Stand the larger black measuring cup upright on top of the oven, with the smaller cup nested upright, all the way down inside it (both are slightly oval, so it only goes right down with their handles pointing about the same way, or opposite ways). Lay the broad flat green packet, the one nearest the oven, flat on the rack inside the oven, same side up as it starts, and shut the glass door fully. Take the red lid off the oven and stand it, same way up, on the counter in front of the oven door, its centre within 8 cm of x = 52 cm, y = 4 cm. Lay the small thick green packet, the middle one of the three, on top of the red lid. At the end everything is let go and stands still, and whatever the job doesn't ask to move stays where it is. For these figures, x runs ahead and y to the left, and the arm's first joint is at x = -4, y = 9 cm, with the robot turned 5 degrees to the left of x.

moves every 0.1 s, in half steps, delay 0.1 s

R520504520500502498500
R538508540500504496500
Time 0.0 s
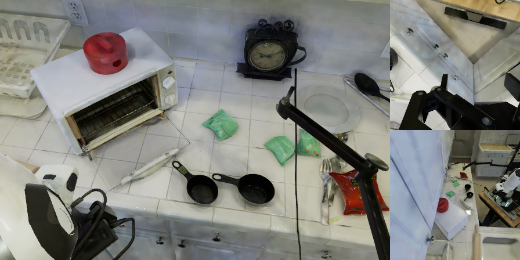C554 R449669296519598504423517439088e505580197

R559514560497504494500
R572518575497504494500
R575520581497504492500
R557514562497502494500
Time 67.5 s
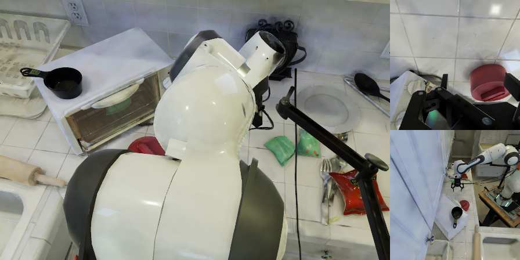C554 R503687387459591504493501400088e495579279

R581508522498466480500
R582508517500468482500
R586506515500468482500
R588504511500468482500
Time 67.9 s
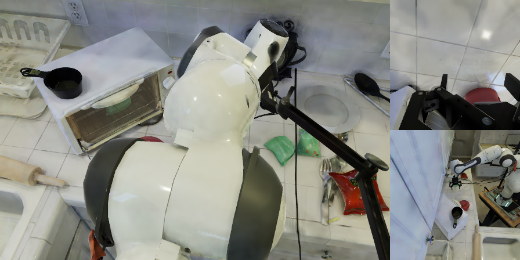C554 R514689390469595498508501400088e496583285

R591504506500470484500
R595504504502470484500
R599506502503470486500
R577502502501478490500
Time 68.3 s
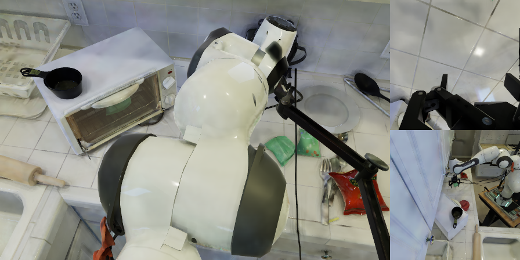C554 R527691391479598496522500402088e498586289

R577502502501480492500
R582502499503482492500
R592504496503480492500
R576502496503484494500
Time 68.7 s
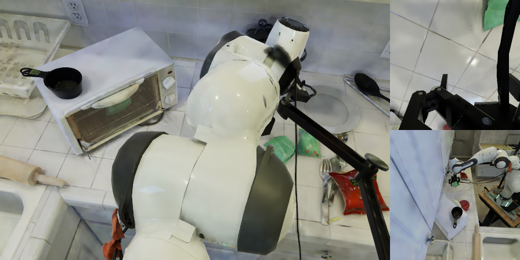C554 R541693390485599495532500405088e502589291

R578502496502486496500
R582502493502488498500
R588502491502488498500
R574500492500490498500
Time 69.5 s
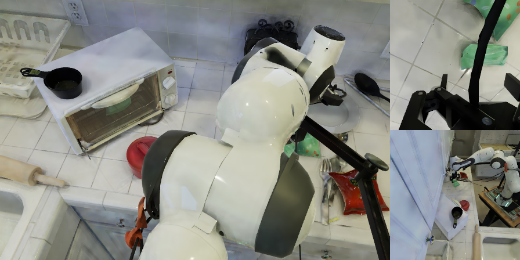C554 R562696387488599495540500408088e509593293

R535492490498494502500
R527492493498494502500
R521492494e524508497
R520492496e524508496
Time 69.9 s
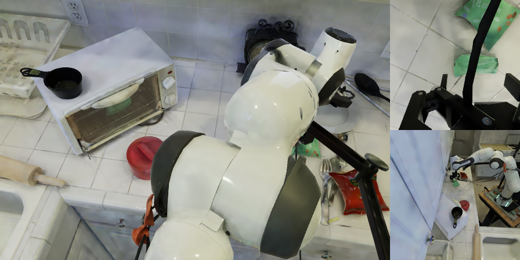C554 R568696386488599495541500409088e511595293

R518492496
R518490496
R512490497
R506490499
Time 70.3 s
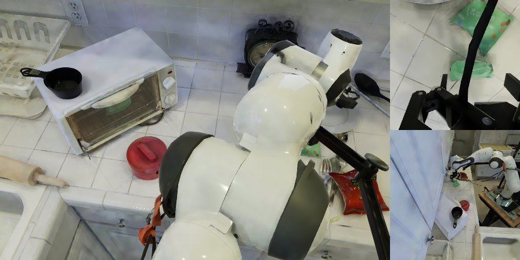C554 R571697385489599495541500409088e514596293

R500490500498496502500
R498490500498494502500
R496490500498496504500
R496490498
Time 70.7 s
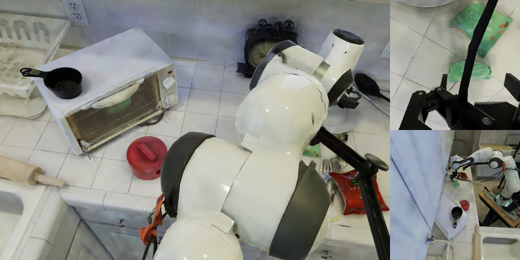C554 R572697385489599495542500409088e514596293

R498492500
R500494500
hold
hold
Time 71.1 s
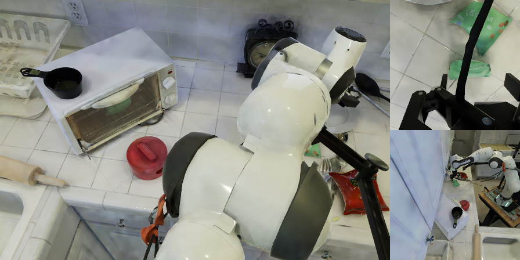C554 R571695385487599494543500410088e515596293

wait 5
R496518500500498500500
R492538499
R490552499
R490562499
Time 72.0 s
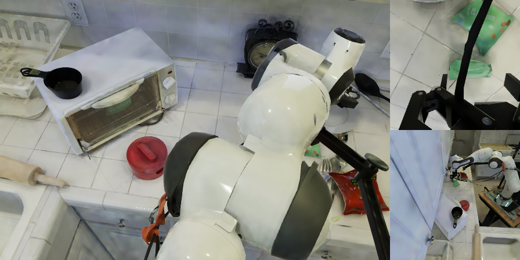C554 R571697384486599493544500410088e515597294

R494558499
R494550499
R494540499e509496493
R492534499e511494489
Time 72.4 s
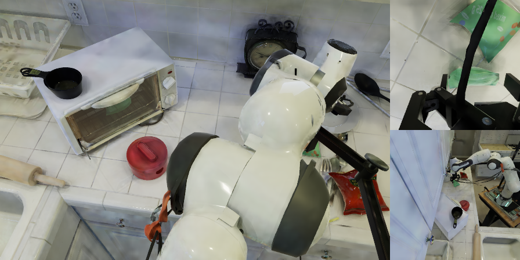C554 R570705384486599492544499410088e516600296

R494532497
R497534492
R497526494504502496500
R497518494502502496500
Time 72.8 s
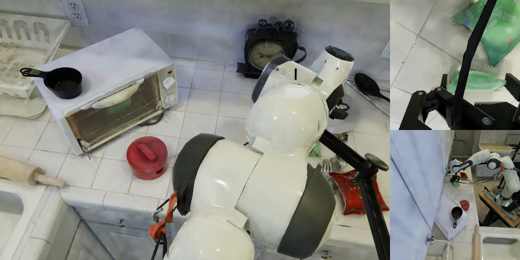C554 R569710385485599493545500411088e518601295

R496510496502502496460
R498506496502502496460
R500504496502504496460
R500504496502504496460
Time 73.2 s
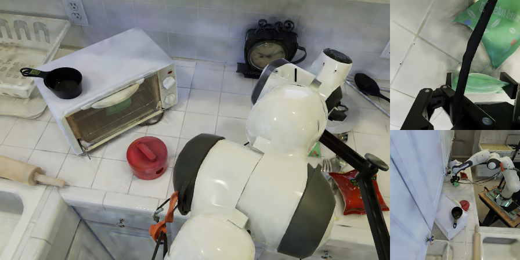C554 R569711384485599493546500411076e518601296

R497504494502504496460
R497504492502504496460
R497504492500502498460
R495504492500502498460
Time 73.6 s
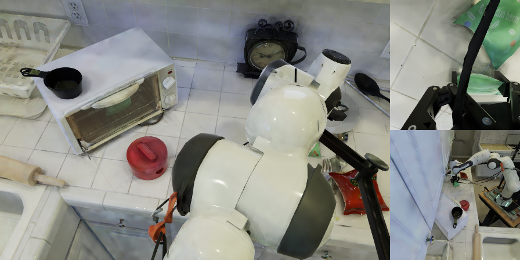C554 R569711385487599494545501411062e518600295

R495504492
R495504492
R495504494
R497504494
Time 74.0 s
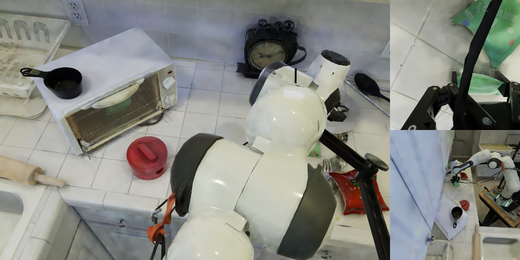C554 R569711384488599495544501410062e517599294

R498476496
R498448498
R490402501
R481360506498498502490
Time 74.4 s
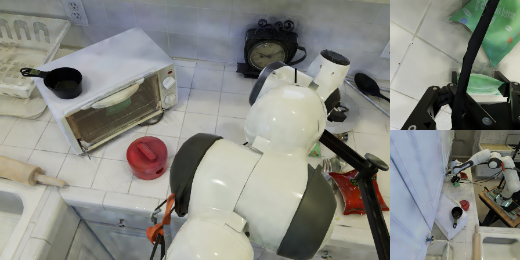C554 R569710384488599494544500410062e517598294

R456366517498498504490e487462471
R434388527499496506490e486472479
R419422535497496508490
R441454528499496508490
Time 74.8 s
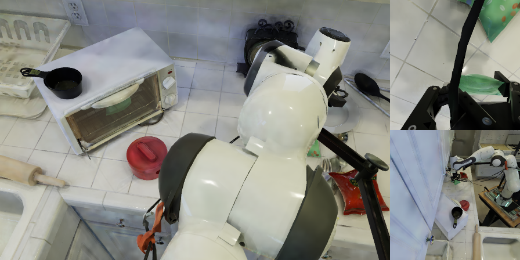C554 R561695385486599492546499411062e514593290

R443472528497496508490
R439476531497496506490
R425476536497496508490
R437476535499496506490
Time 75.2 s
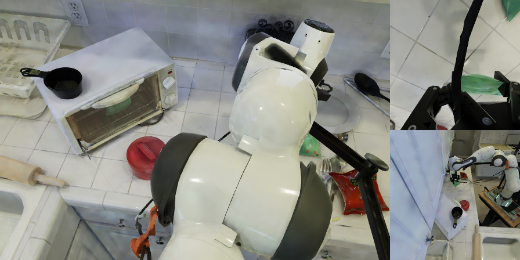C554 R551693387483598490548499412062e512592290

R431476535499498508490
R429476534499500508490
R419476533499502510490
R433476531499502508490
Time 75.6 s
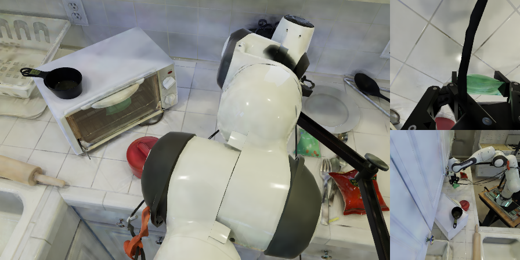C554 R540693390482598488549498413062e509592291

R426474524501506508490
R419474519501510508490
R407474512501514510490
R423472510503514510490
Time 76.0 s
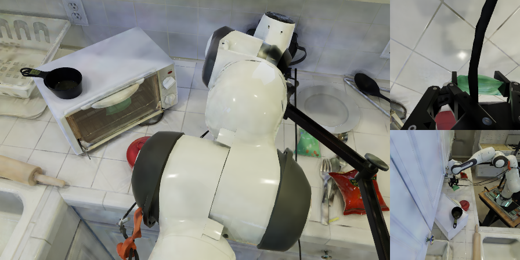C554 R529693392481597486548497412062e507592292

R420468504505518508490
R418466501507524505490
R407466496509528505490
R423468496509524505490
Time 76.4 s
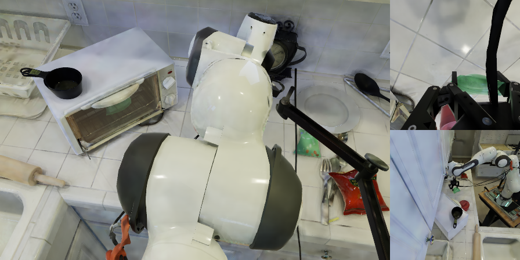C554 R519693391479597486542496409062e504589291

R421468490508526503490
R420466486508532501490
R412466481508536501490
R432466487508528503490
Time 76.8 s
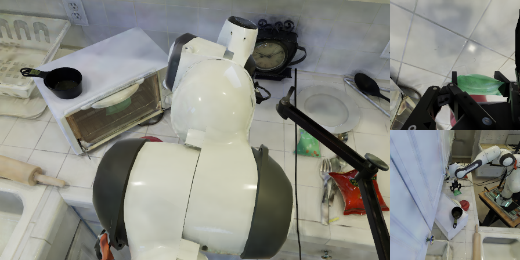C554 R505693388479597490529496404062e498584285

R430464483508530503490
R428464481508536501490
R428466481508536501490
R419464476508540499490
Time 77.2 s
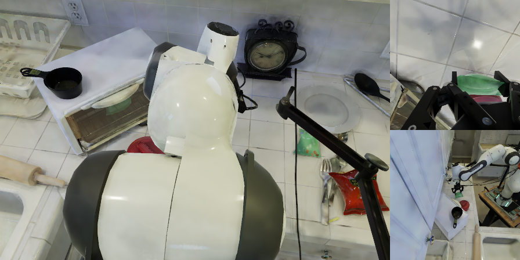C554 R495692384480598493514496401062e494579279

R415462473508544499490
R427464477508540499490
R429462475508540499490
R437462476508540499490
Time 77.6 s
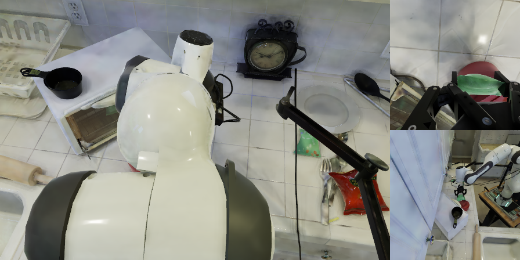C554 R483691378483598497496496400062e490575272

R441464478508538499490
R459466488508528499490
R467466493506524499490
R474468499506520499490
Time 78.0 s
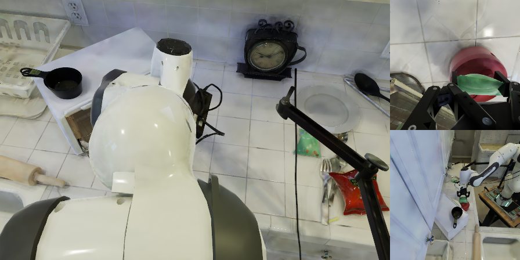C554 R475690373485599500480497402062e487572265

R476468503506520499490
R477470506506516499490
R479470508506514499490
R481470510506514499490
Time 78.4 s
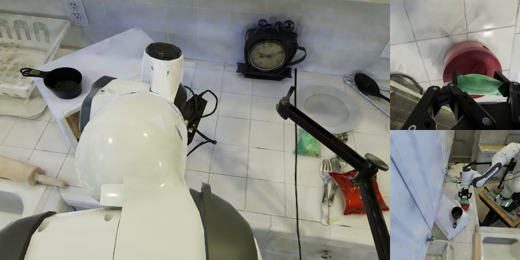C554 R471689370486599501471497404061e486571262

R483470512506512499490
R485468512506512497490
R485468514506510499490
R490470517506508499490
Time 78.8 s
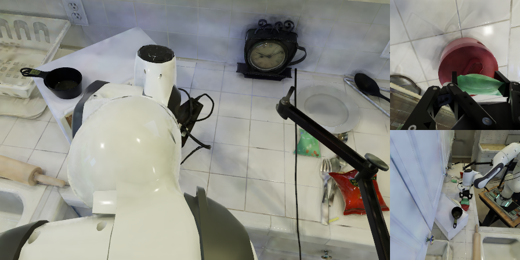C554 R468689368487599502466497406061e485571261

R494470519508506499490
R498472522508504499490
R498472522506502501490
R498472522506502501490
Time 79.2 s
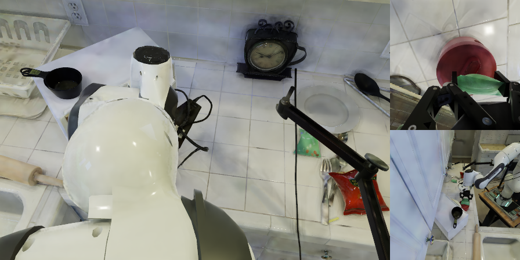C554 R468689368488599502464498407061e485570260

R499470524506502501490
R498472522
R498478518
R497488514
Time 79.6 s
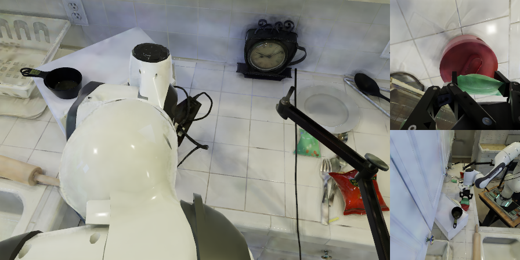C554 R468687369488599504464500407061e485570259

R499498506
R498504502
R498506500
R498506500
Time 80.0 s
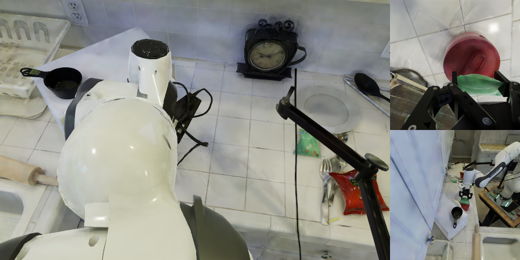C554 R467685370488599506463501407061e485570258

R498506500
R498504500
hold
hold
hold
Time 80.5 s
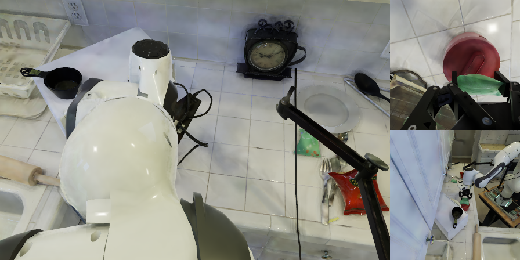C554 R467686370487599505463500407061e485570259

hold
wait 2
R500510498
R500518500
R502528500
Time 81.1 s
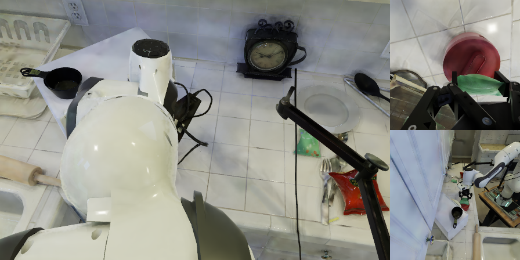C554 R467686371487599505463500407061e485570260

R502534500
R502536502
R502536504
R502528504
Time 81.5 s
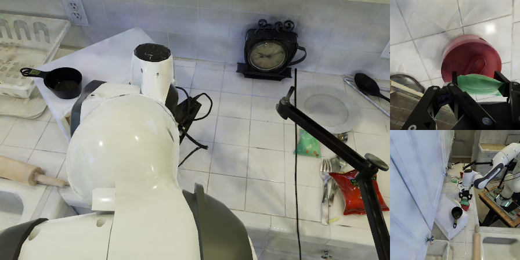C554 R467690370487599503463498407061e485571262

R502518502
R502510502506498499527
R502504502506498499527
R502502500506498499527
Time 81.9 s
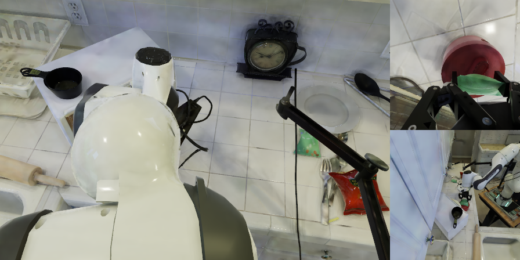C554 R467692370487599502463497407061e485572264

R502502500506498499520
R504484498504498500512
R507464493
R509430491
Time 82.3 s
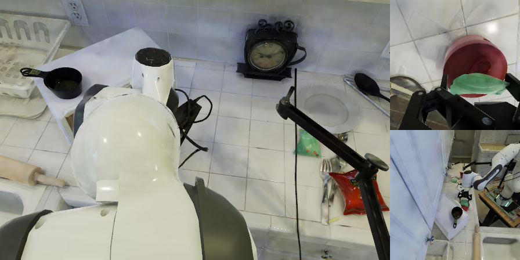C554 R468692371487599504463499407088e485571263

R511400489
R509378487
R509366487
R507400489
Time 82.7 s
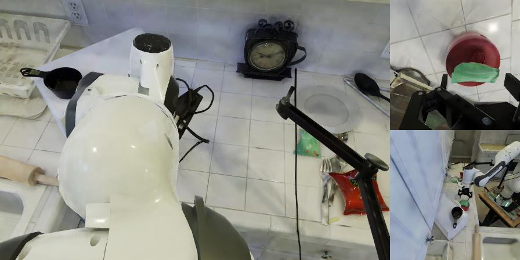C554 R468680371487599506463501407088e485570258

R507440489
R505474491
R505494491
R505498493
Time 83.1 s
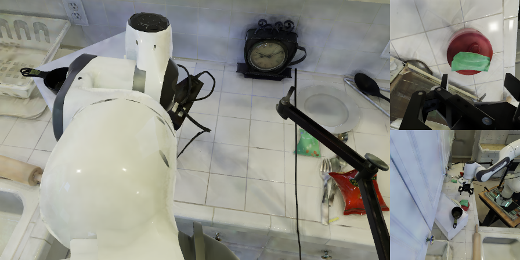C554 R468670371487599507464502407088e485569252

R505498493
R506496497
R504496502
R502496504
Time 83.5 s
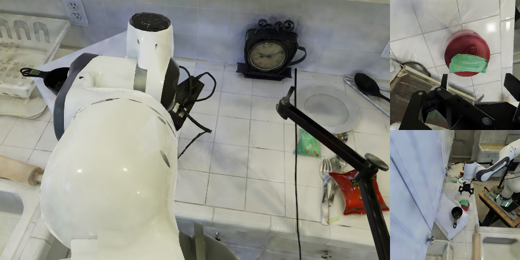C554 R469670370487599505464500407088e485569252

hold
hold
R496502502
hold
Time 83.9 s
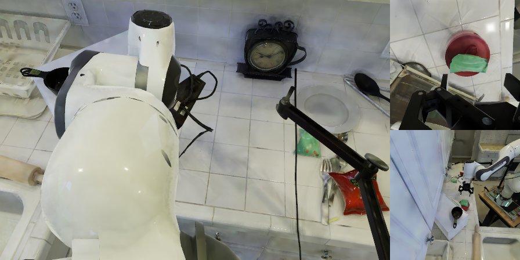C554 R469670370487599505463500407088e485569253

hold
hold
hold
hold
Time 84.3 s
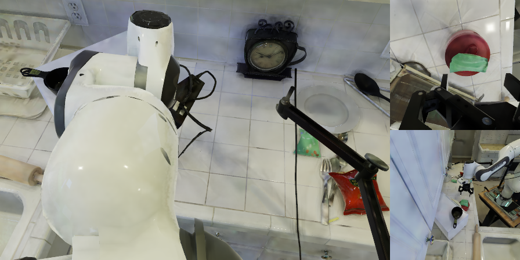C554 R469670370487599504464499407088e485569253

hold
hold
hold
hold
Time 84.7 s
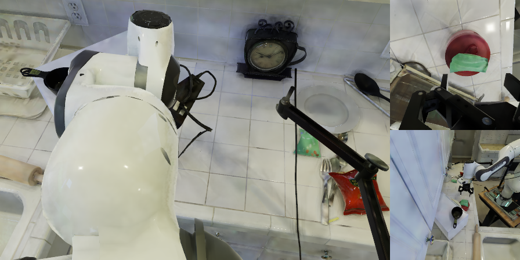C554 R469670370487599504464499407088e485569253

hold
hold
hold
hold
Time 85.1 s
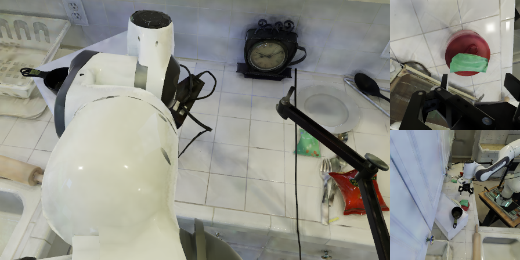C554 R469670370487599504464499407088e485569253

hold
hold
hold
hold
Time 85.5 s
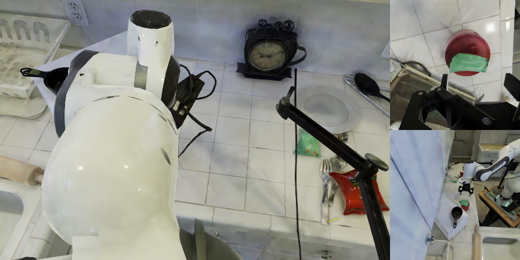C554 R469670370487599504464499407088e485569253

done
